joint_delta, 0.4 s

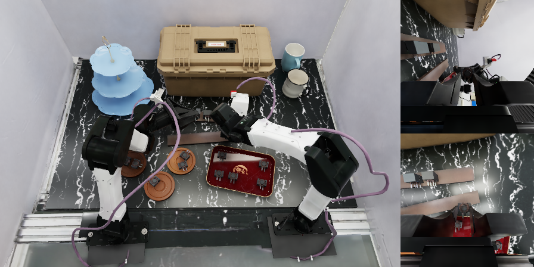R joints 44 98 65 -29 35 44, 331 -98 82, 68 -15 -72, -19 -98 3, 31. L joints -15 117 45 70 48 -86, 377 44 130, 45 -89 -1, -3 -3 100, 30. Camera -164 50 946, 49 -3 -87, -5 -100 0

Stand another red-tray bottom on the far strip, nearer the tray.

R454601635541456408489 L490538501574480442489
